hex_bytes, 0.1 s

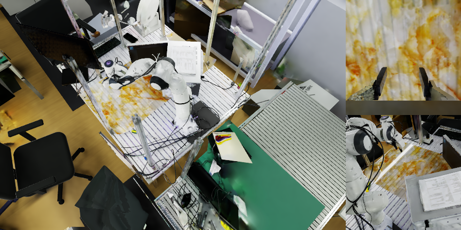R -466 1544 1069, -6 99 10, 82 -1 57, 54. Camera 1745, 0 89 46, 100 0 0

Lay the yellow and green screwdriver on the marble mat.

6196B58D980F7DD79851A
